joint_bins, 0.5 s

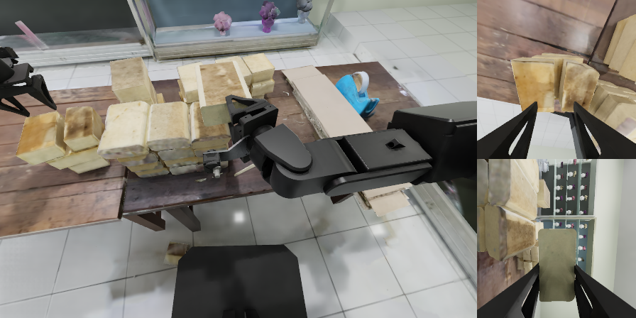R joints -58 29 96 -127 29 2 68, 476 25 289, 85 51 -10, 10 4 99, 45. L joints 93 -63 -113 72 108 29 -68, 567 512 206, 0 0 -100, 39 -92 0, 57. Torso joints 59. Base. Camera 215 25 545, 51 -3 -86, -2 -100 2

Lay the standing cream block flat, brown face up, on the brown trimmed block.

157 102 134 151 177 126 135 106 128 128 128 128 128 128 128 148 128 128 128 128
